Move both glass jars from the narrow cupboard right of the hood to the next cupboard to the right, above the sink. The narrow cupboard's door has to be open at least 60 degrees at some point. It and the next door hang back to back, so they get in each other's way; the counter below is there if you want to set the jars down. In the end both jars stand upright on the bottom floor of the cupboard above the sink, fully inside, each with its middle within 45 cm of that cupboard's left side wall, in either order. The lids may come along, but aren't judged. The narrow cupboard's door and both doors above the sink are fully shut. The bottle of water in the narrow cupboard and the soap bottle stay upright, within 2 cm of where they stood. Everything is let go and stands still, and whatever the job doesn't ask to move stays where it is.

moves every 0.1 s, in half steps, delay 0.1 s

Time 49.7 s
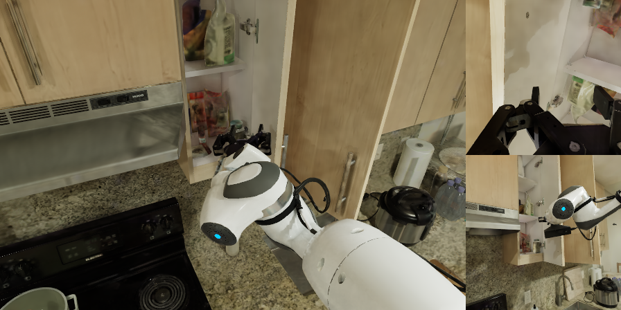C533 R508603441520491598403514521069e552590278

R455534608503506504500
R459532605503506505500
R460532602505506505500
R462532602505504505500
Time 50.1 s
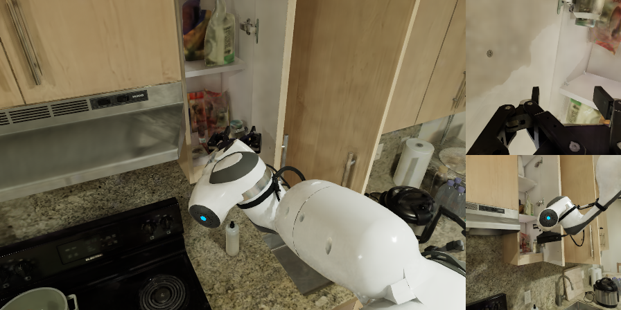C533 R505612456524496597404510525069e546585295

R464534602506504507500
R467534603506504507500
R469534603506504507500
R468532601508504507500
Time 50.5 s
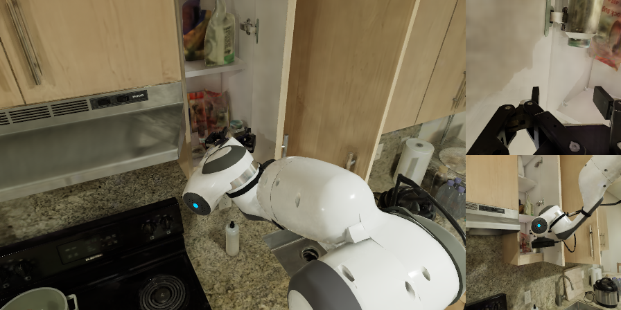C533 R504621470528500596404506528069e541584311

R468532599508502507500
R470524588508502507500
R471518578507502505500
R474506559509500504500
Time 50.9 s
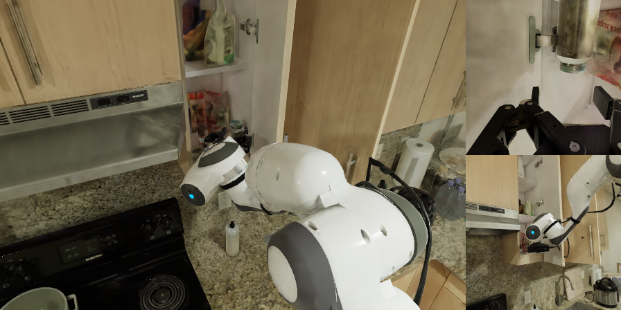C533 R502629482531503595405502531069e537585324

R476496542511500502500
R479486525510498500500
R480478512510498500500
R482474504510498498500
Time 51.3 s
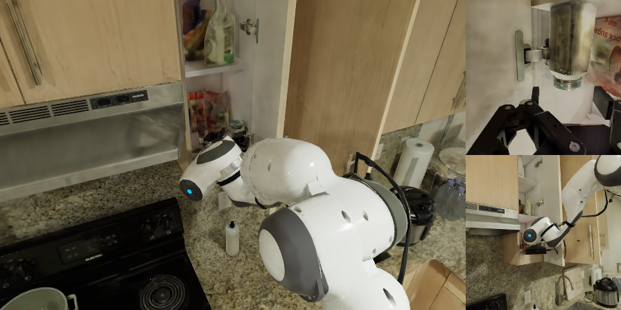C533 R501632488532504595405501532069e535586331

R484474499510498498500
R484476499510498498500
R483478497510498498500
R485480497510498498500
